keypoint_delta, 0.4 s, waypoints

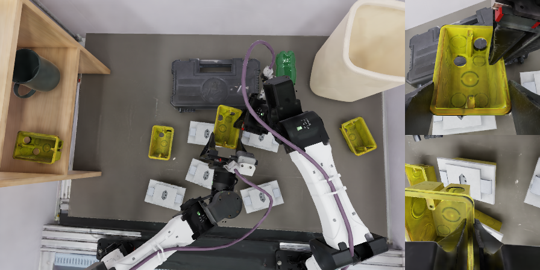R 63 688 113, -45 84 30, 84 51 -17, 6. L 25 666 64, 16 15 98, 94 27 -20, 75. Camera 861, -6 99 11, 100 6 0

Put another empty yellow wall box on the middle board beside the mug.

R500500500476486505524514495 L500500500461489508539511492
